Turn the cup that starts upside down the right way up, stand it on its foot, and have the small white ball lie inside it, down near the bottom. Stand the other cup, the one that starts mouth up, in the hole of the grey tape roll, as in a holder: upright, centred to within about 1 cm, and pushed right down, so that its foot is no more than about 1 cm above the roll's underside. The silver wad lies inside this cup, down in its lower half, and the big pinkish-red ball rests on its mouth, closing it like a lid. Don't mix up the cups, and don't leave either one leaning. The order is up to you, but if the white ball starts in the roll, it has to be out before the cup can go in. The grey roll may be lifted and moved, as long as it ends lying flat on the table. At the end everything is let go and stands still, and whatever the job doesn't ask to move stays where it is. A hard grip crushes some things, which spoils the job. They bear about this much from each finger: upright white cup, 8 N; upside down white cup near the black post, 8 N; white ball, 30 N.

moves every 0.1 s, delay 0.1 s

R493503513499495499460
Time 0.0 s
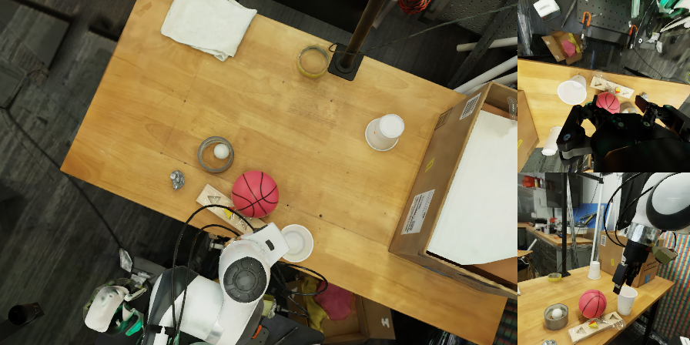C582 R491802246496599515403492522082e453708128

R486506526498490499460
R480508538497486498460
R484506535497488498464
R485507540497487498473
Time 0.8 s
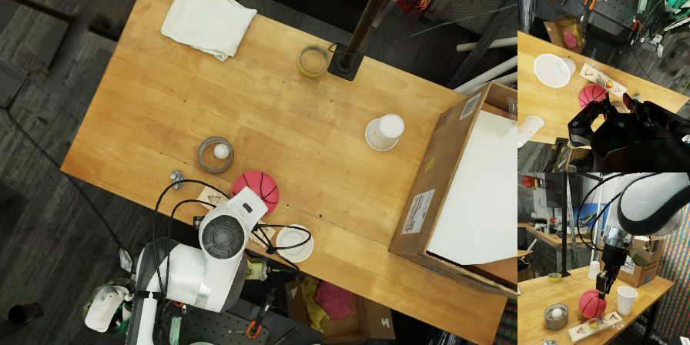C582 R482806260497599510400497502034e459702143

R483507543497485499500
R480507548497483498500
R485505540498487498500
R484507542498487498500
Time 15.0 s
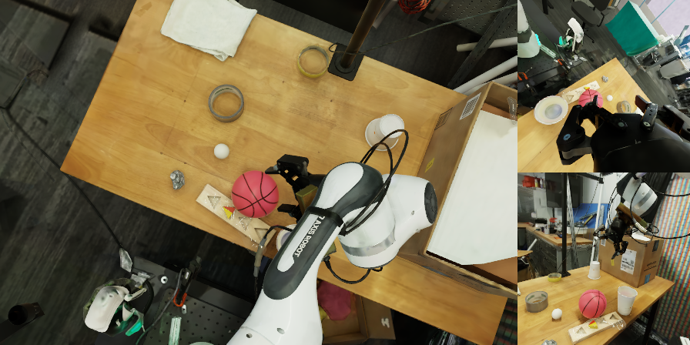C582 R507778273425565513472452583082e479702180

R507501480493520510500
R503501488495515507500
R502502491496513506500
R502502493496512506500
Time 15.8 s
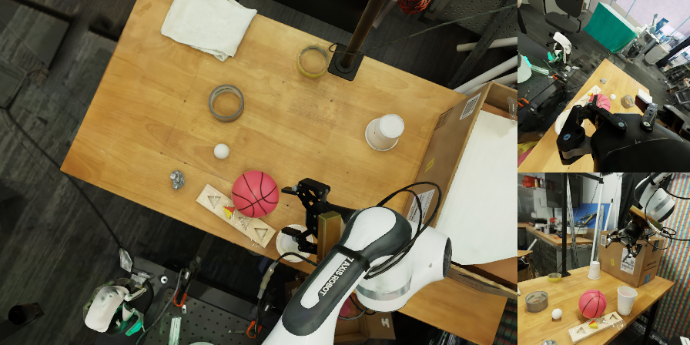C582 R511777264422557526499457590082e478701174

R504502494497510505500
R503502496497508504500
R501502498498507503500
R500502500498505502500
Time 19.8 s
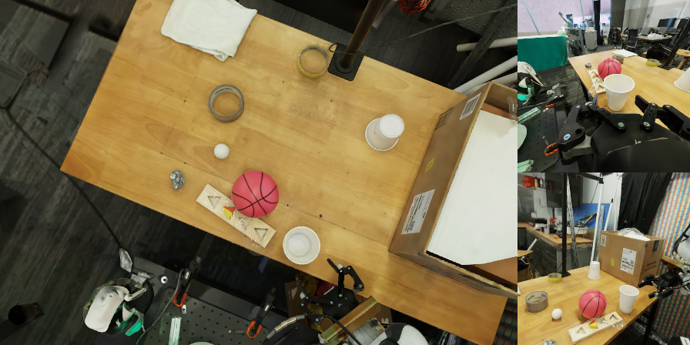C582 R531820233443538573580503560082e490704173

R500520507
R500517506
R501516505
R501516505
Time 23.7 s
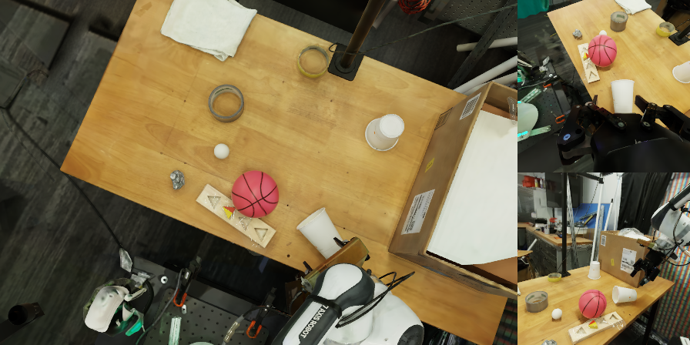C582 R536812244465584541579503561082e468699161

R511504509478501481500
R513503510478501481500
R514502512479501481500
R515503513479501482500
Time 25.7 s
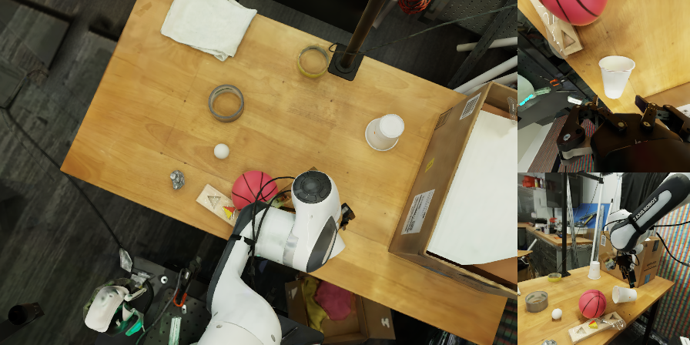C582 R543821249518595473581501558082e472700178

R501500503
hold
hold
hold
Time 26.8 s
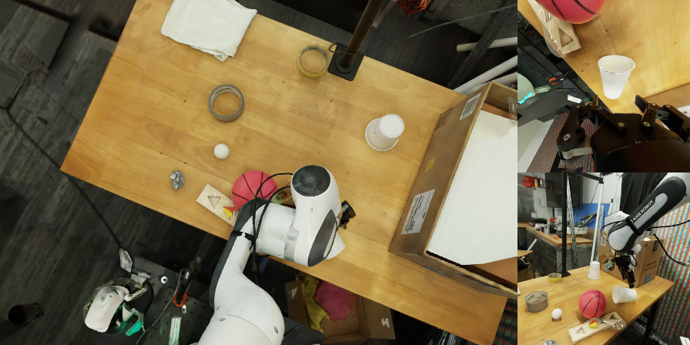C582 R543823249519594471581502559082e474701180

R498541504502498500500
R498535505503498500500
R497526506503499500500
R496519507503499499500
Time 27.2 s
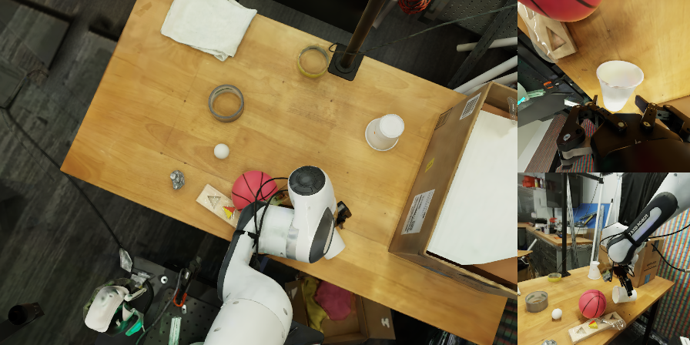C582 R543834250520593470580502560082e478703185

R495514508503499499500
R494511510504499500500
R493508510504499500500
R494505511503499500500
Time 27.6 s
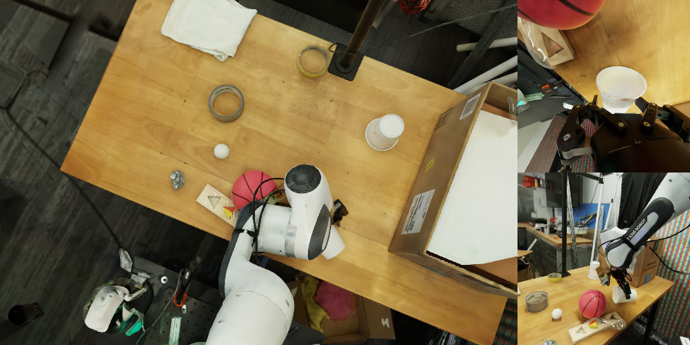C582 R542837251520593470580502560082e480704187

R493503511503499500500
R494502512503499500500
R494502512503500500500
R494502512
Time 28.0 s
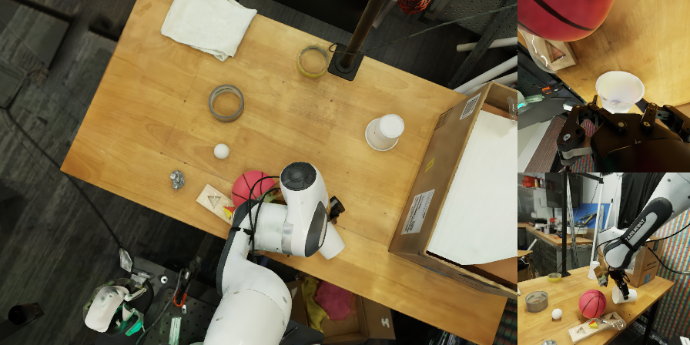C582 R540837253521593470580501560082e480704188

R494502511
R493502511
R495502509
R496502506
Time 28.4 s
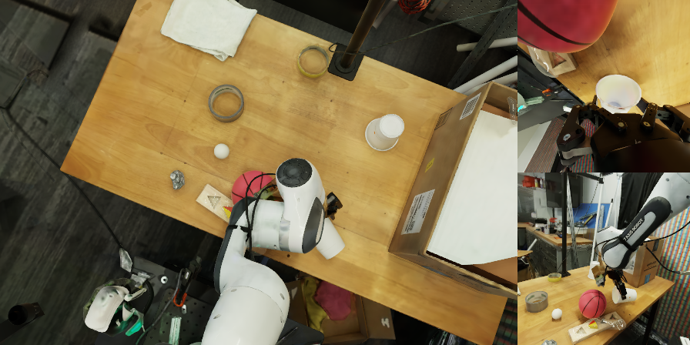C582 R539837255522593471580500560082e479704188

R497503504
R498503503
R498502503
R498502502
R497502502
R497502502
R498502502
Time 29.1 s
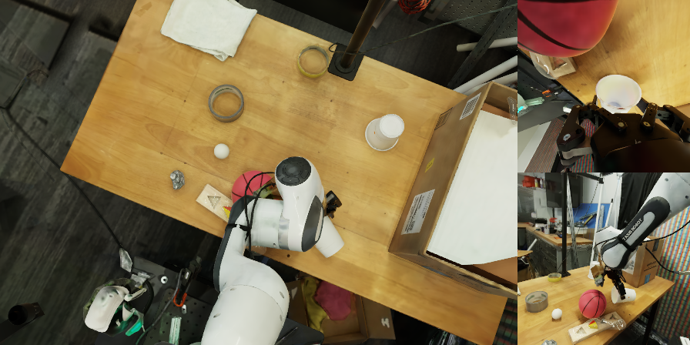C582 R538837256521593472580500560082e479704189

R498502502
R499502502
R499502502
R499502501
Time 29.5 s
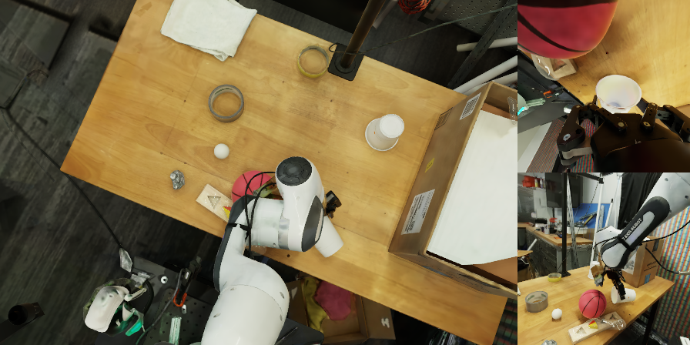C582 R538837256521594472580500560082e479704189

R500502501
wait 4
R499503500
R499505500
R499507500
R499509500
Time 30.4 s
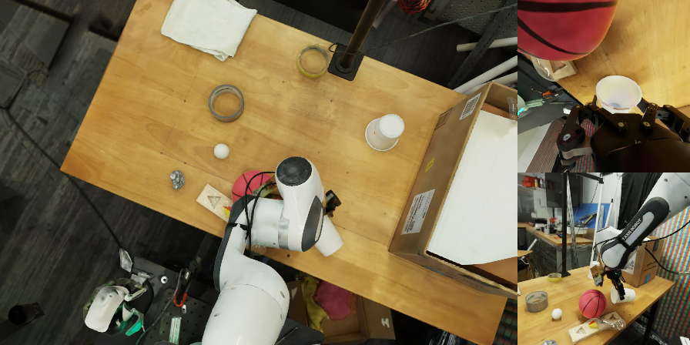C582 R538838257520594473580500560082e480705189

R499509500
R499508500
R499508500
R499508500
R499507500
R499507500
R499507500
R499507500
R499507500
R499507500
R499507500
R499506500
R499506500
R499506500
R499506500
R499502500504499503500
R499497500507499506500
R500491499512499510500
R501485495514500511500
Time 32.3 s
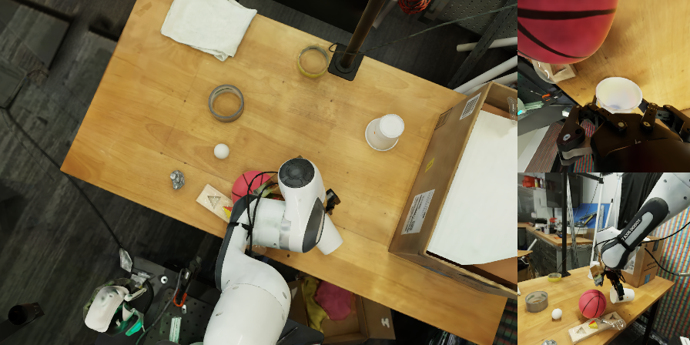C582 R537839259517596477580501560082e480705189

R503479491517500512500
R504473487519500513500
R504470485520500514500
R504470484520499514500
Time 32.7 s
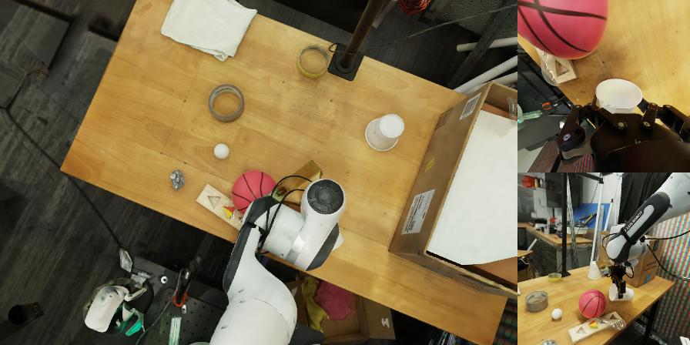C582 R538837260502600494580503560082e479703184

R503471484521499514500
R501473486521499514500
R500476487521499514500
R498477488520499515500
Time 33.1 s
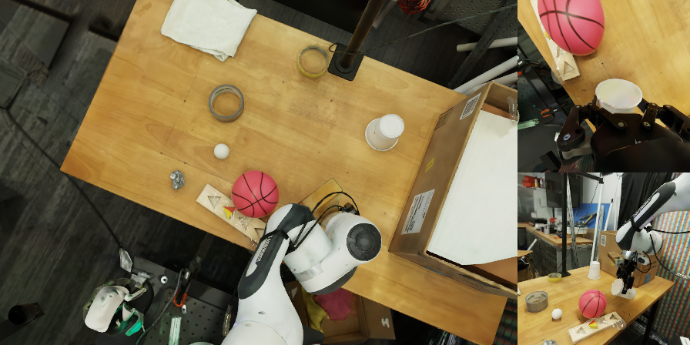C582 R540831259486598516580502560082e477701179

R495476488520498516500
R493475490520498517500
R493472493521498517500
R493469496522498518500
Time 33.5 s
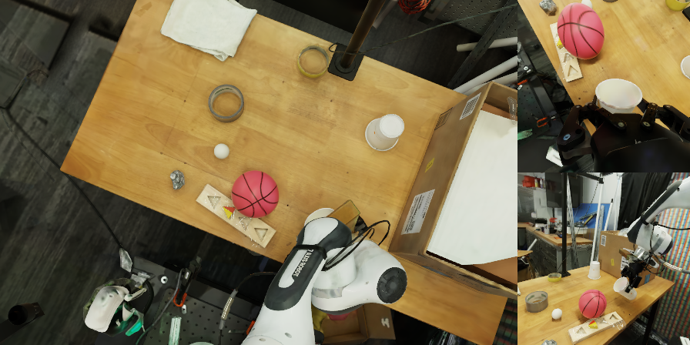C582 R541828256472590535580502560082e478701176

R494467498523498518500
R496466500523498518500
R497466502523498518500
R497465504523497518500
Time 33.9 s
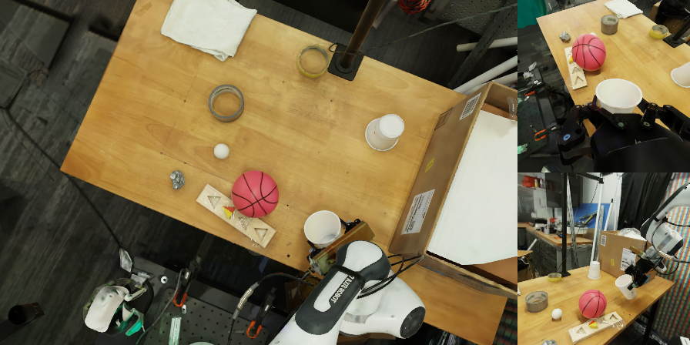C582 R539822255459574553580502560082e481701175

R497464505523497518500
R497463505523497518500
R498471503517498513500
R499479501510498508500
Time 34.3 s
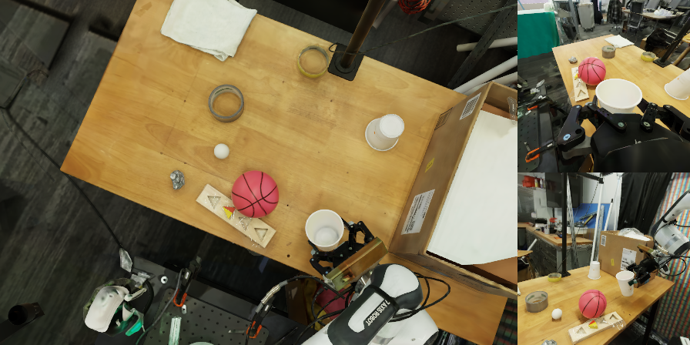C582 R538815257449554566580502560082e485703175

R498484501506497505500
R497484502504497503500
R497483501503497503500
R497484500503498503500
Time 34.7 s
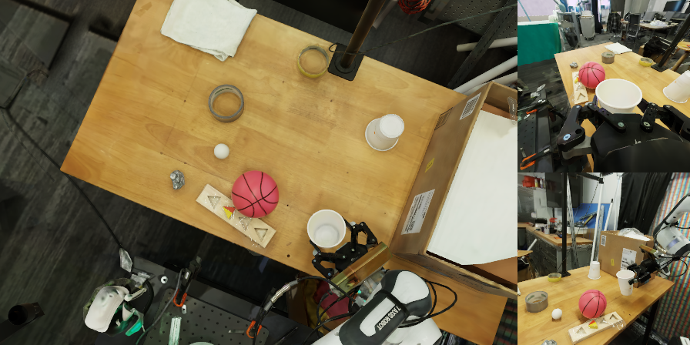C582 R539814257446549569579502561082e488704176

R498487499502498502500
R499491498
R499495497
R498498498
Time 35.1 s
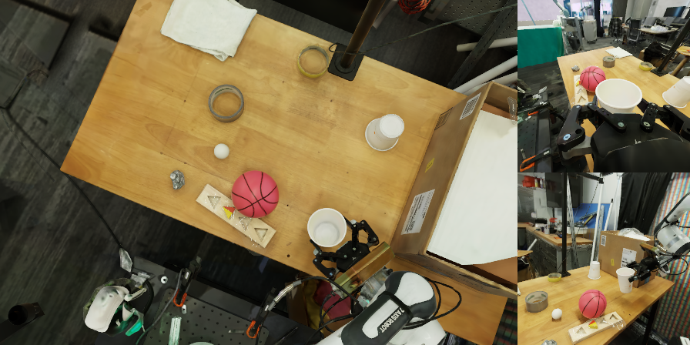C582 R539810257444546569578502562082e488704176

R498499498
R498500498
R498500498
R498500498
R498500499
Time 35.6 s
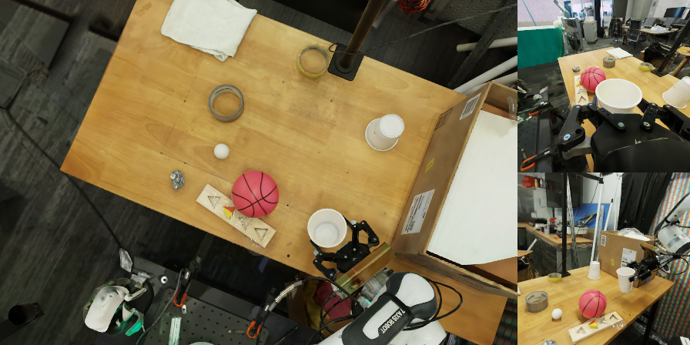C582 R538810257444546569578502562082e488704176

hold
hold
hold
hold
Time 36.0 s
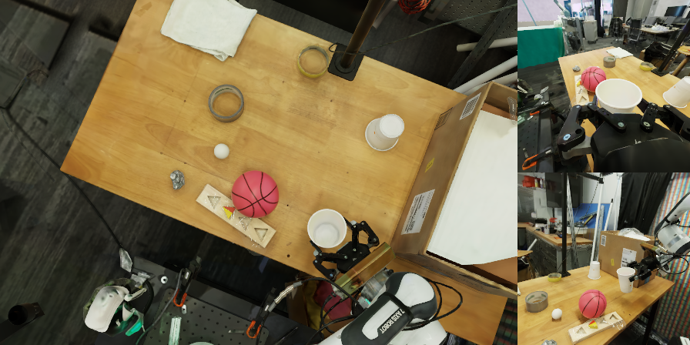C582 R538810257444547568578502562082e488703176

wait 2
R492494511501502500500
R485487523501504501500
R482482530502505501500
R480479537502507500500
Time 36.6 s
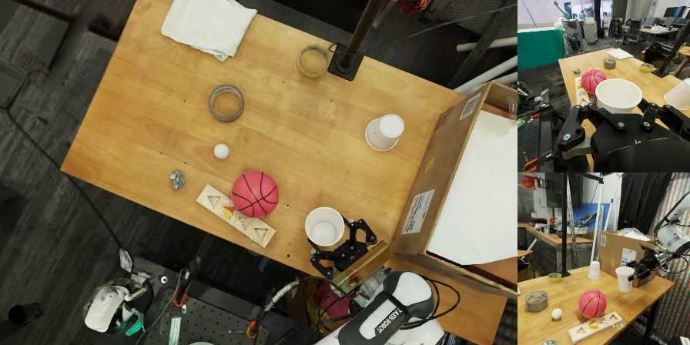C582 R535807260444545569579503562082e485703175

R480479539502508499500
R482482535502508499500
R481482535502508499500
R481481536501509499500
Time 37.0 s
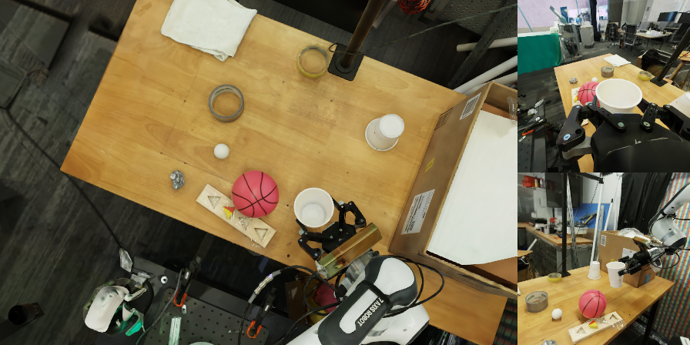C582 R530801270446543572581502559082e480701173

R483483534501509499500
R482483536501507499500
R480484537502507500500
R482486535502506500500
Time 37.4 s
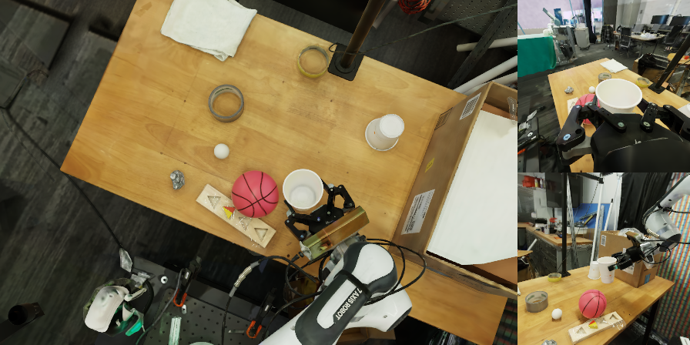C582 R523795280450542576584502554082e474700172

R480491537502504500500
R479495539501501500500
R480498540501500501500
R480502543502497501500
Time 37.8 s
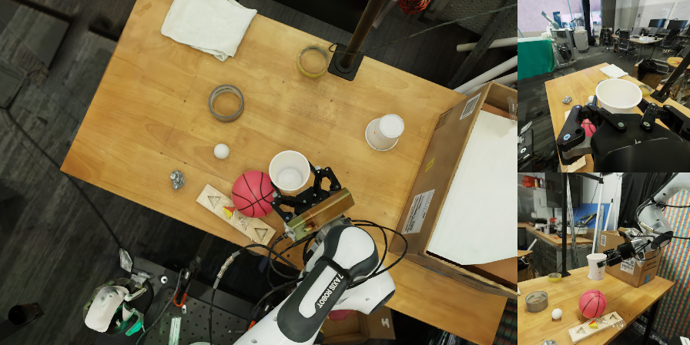C582 R515792289450540577584501554082e472700172

R481505546502495501500
R483510548502493501500
R483514551502492501500
R482517553502490502500
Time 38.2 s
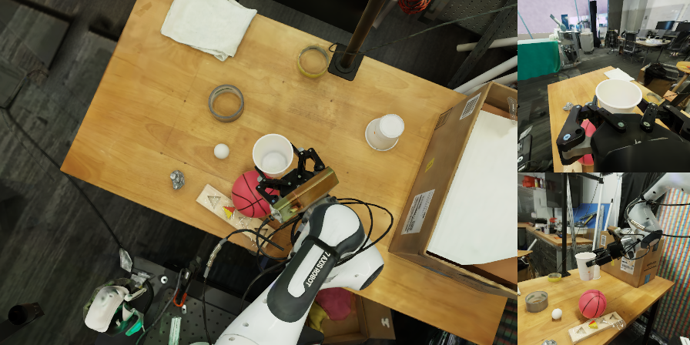C582 R506791299444539573580502561082e474701177

R482517553503489502500
R481517553503488502500
R480517552504487502500
R480517550504487502500
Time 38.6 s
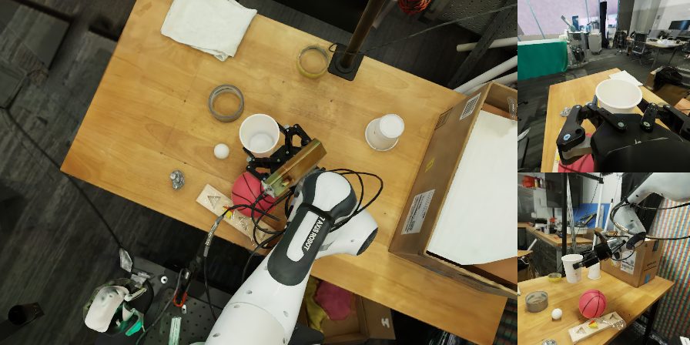C582 R498794312436538567573503569082e479704186

R479518550504486502500
R478518550504485502500
R478518549504485502500
R477521547504486502500
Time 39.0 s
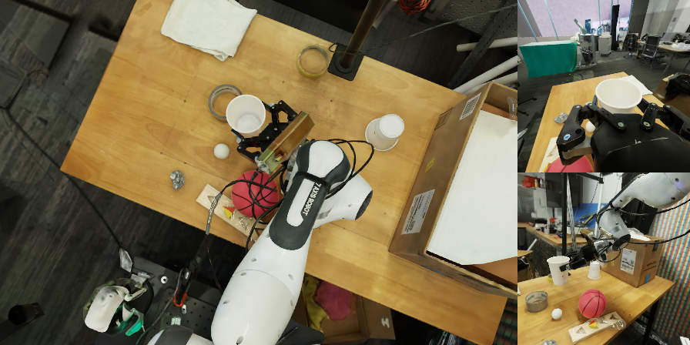C582 R490797323427535559563502577082e484709197

R479522543503488502500
R481522538503489502500
R487518531503491502500
R490518525503493502500
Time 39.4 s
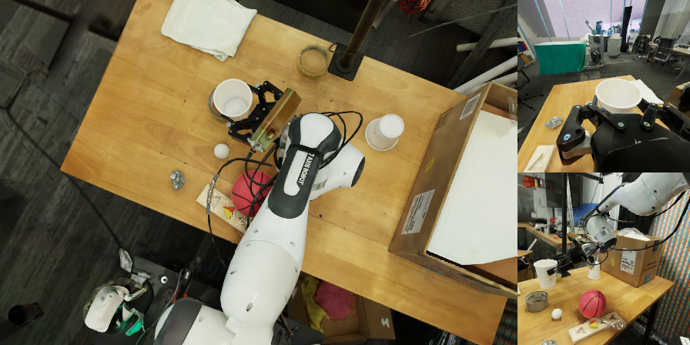C582 R483801331422534552556502583082e488714205

R492517520502495501500
R492517516502496501500
R492515514502496501500
R493514513502496501500
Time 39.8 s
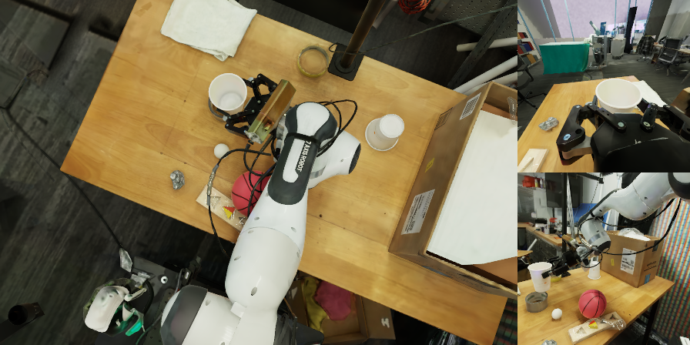C582 R480805335419533549552502585082e489718210

R494514512502497500500
R494514512503497500500
R494514511503497501500
R496513511502497501500
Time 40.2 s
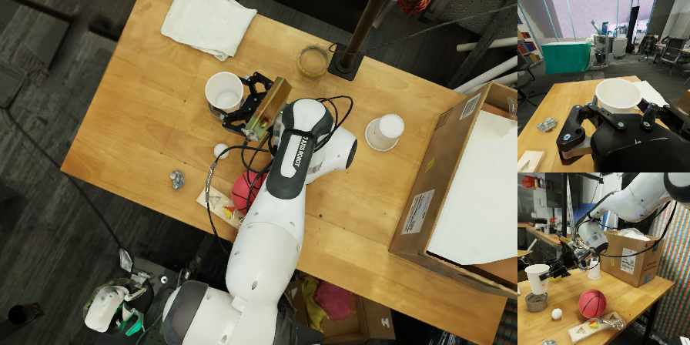C582 R478806336418533547551502586082e490720211

R498511510502498500500
R499509509502498500500
R499508508
R500507508
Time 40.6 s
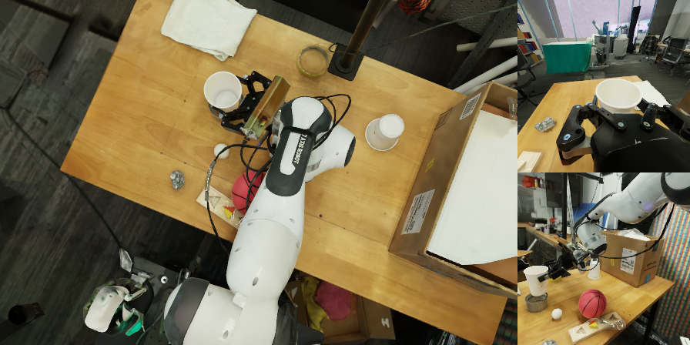C582 R477808337418533547550502587082e490721213

R500507508
R500507507
R499506505
R499503503
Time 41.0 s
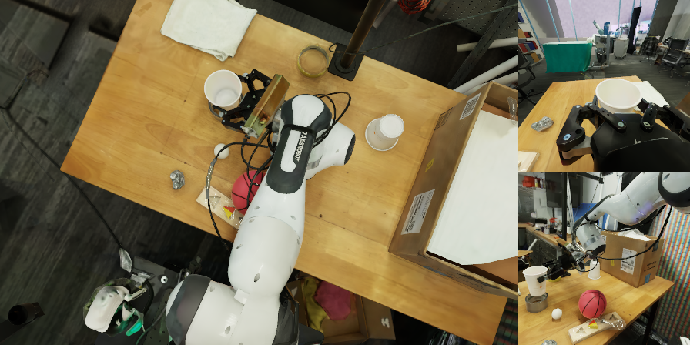C582 R477809338418533546549501587082e491722214

hold
R500498500
R500497499
R500498498
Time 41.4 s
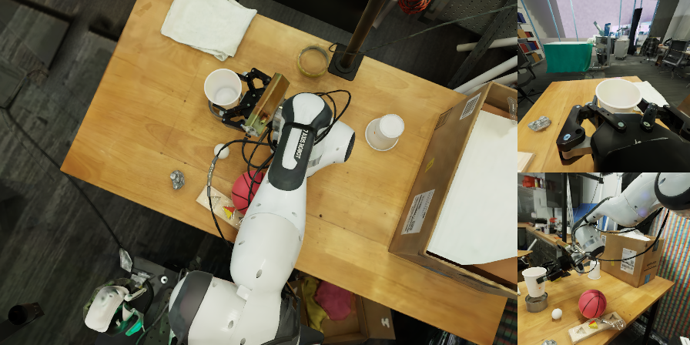C582 R477810339417532546549501587082e491724215

R500498497
R500499497
R500499497
R500499497
R500499497
R500499497
R499503496
R498507495
R498513495
R499518496
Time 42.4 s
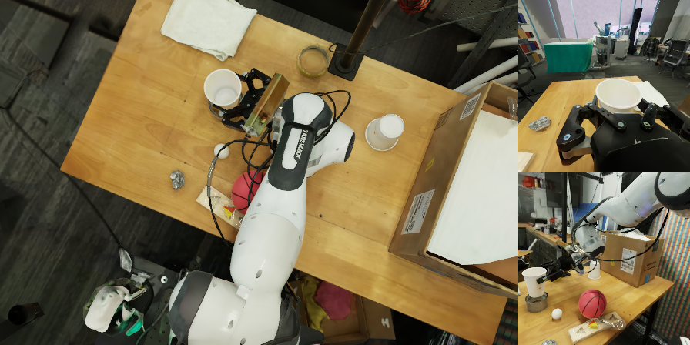C582 R477810339417532546548501587082e491724215

R500524498
R501530500
R502535503
R503536504
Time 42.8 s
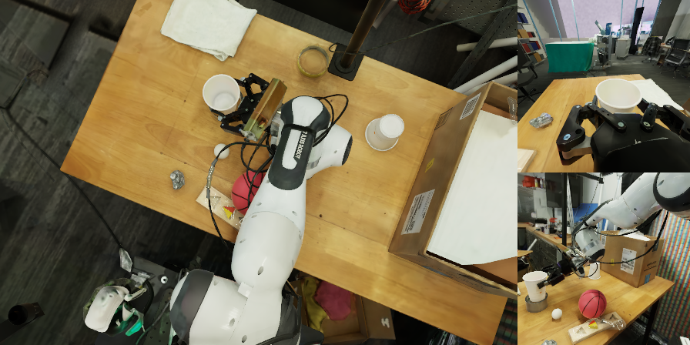C582 R476814337416532545548501588082e492725216

R503538504
R503536505
R505529507
R506522509
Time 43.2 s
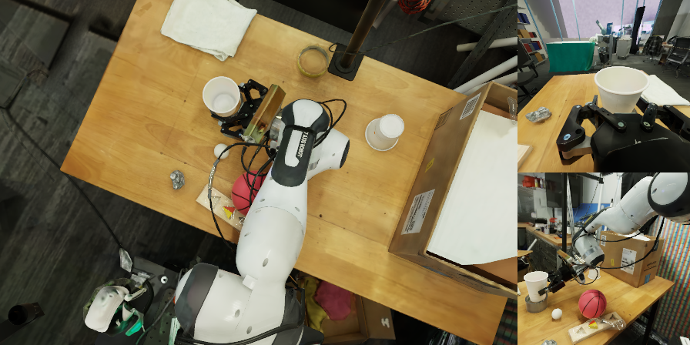C582 R475822335416531544547502588082e493728218

R506515511501503499500
R507514512502503499500
R507515512502503499500
R507516512501503499500
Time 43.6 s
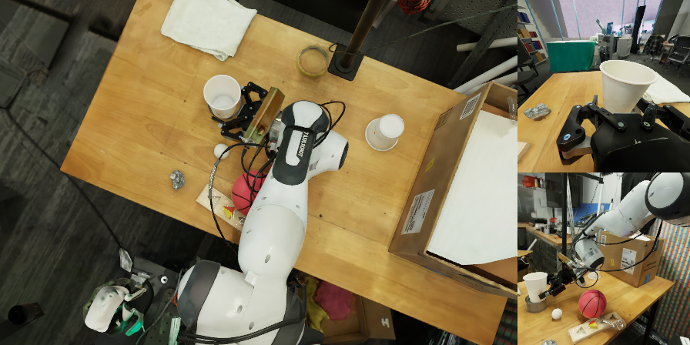C582 R475826335416532543546502589082e494729219

R507516512501503499500
R507514512501503499500
R506511512501503499500
R506509512501503499500
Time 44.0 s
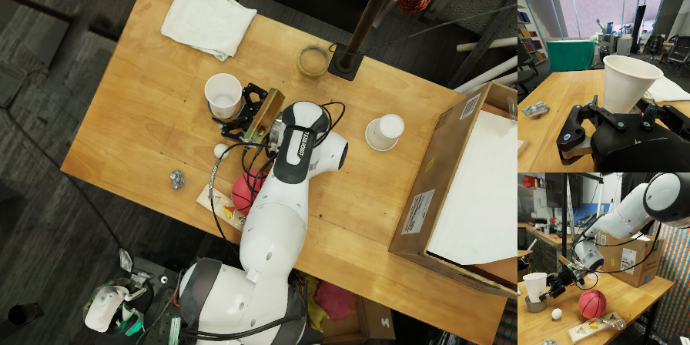C582 R475828335416532543546502589082e494730220

R506508512501503499500
R506508511501503499500
R506508511501503499500
R505507510501503499500
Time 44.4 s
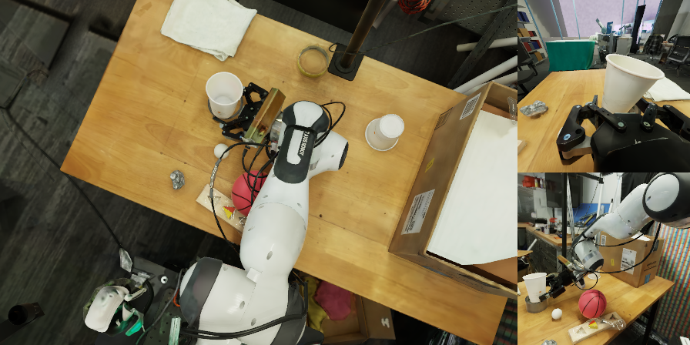C582 R476829336416532544547502588082e495731220

R502505508
R500503505
R498500502
R498499501
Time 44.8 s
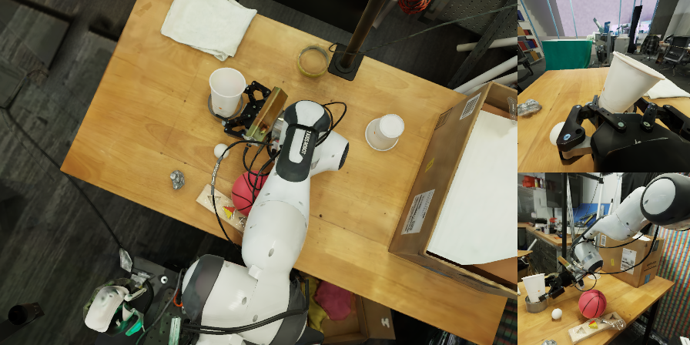C582 R477830338417532546549501587082e495732221

R498498500
R499499499
hold
R500499498
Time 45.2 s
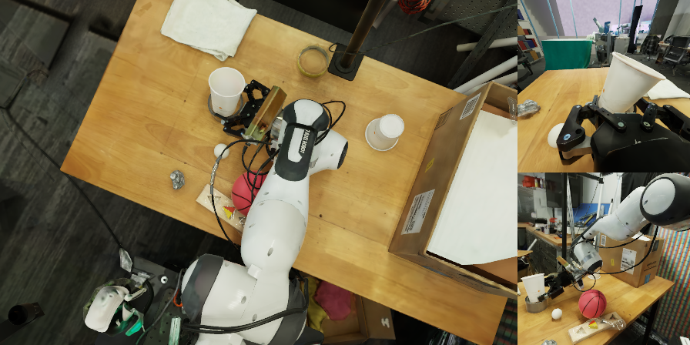C582 R477830338417532546549501587082e495732221

R500499498
R500499498
R500499498
R500499498
R500499498
R499495498
R498490498
R498486499
R497483498
R497481497
R496481496
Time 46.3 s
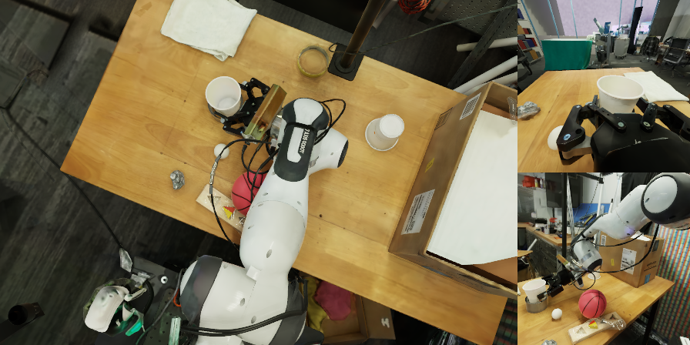C582 R477827339417532547549499587082e494731221

R495480494
R494480493
R494480492
R494480491
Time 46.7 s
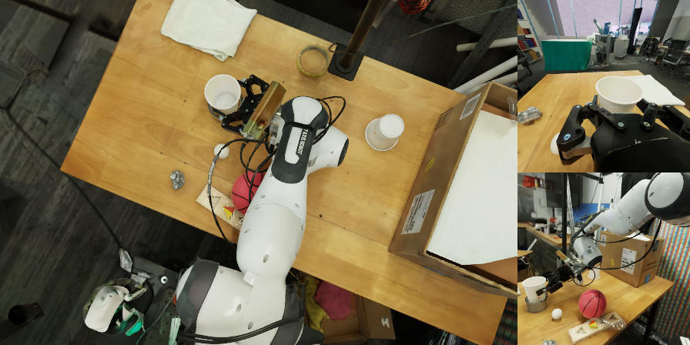C582 R476822339418532547549499587082e493728219

R495480491
R495480491
R496481491
R496481492
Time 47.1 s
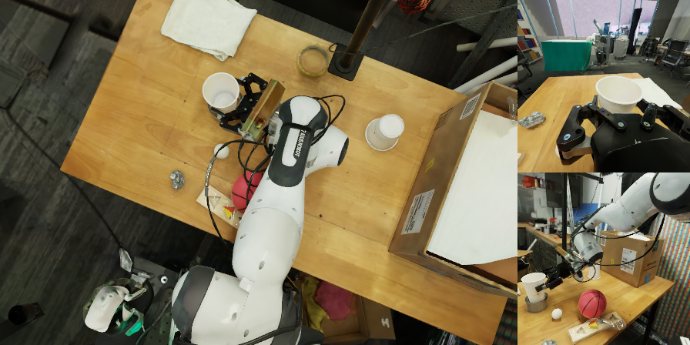C582 R476817339418532547549499587082e492726217

R497483493
R498485495
R500488497
R501492499
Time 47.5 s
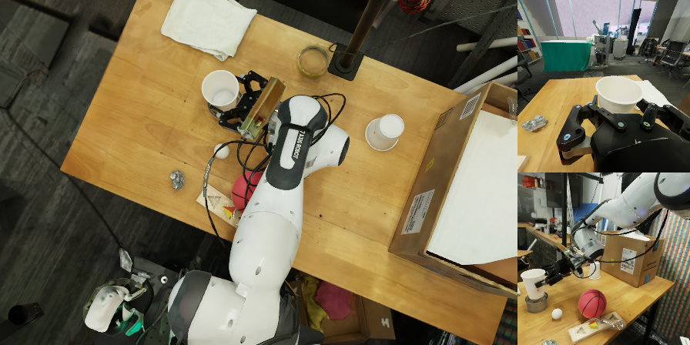C582 R476813339418532548550499587082e491724215

R501494499
R501496499
R501496499
R501496499
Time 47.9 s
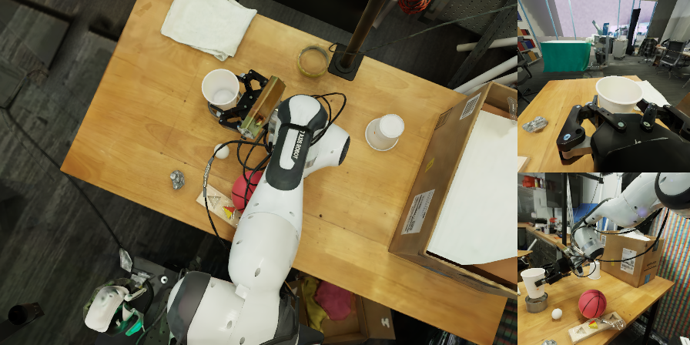C582 R476812339418532548550499586082e491723215

R501496499
R501497499
R501497498
R500498497
R500499498
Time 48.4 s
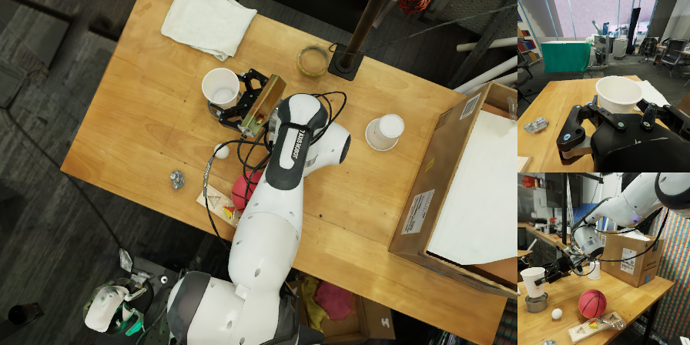C582 R476811339418532547550500587082e491723215

R501500498
R501501499
hold
hold
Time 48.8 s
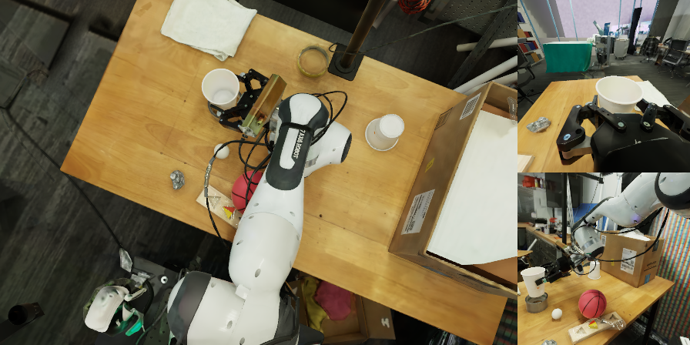C582 R476811339417532546549501587082e491723215

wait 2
R502502502503500501500
R503504503506500502500
R504505504507500502500
R504506505508500502500
R502506506507501502500
